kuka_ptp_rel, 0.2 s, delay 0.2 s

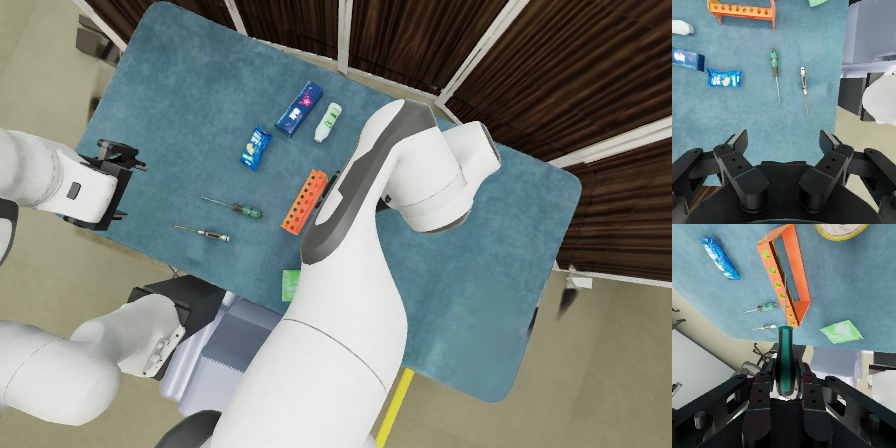R joints 57 24 -61 -114 49 81 -48, 446 -89 242, -50 56 -66, -42 -82 -38, 24. L joints 1 -41 0 -153 0 113 46, 337 253 324, 3 1 -100, -100 1 -3, 85. Camera 399 -120 888, 5 1 -100, 39 -92 1

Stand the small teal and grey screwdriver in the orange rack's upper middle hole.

R: PTP_REL {A1 -1.62, A2 1.00, A3 0.73, A4 -0.14, A5 3.96, A6 -2.50, A7 6.15}
R: GRIP(0.1)
